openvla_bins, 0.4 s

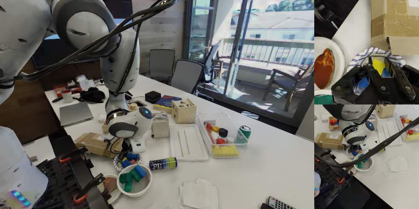R -188 282 807, -43 72 54, 31 -45 84, 35. Camera 655, -2 -89 -46

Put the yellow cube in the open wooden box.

125 115 118 128 128 128 3
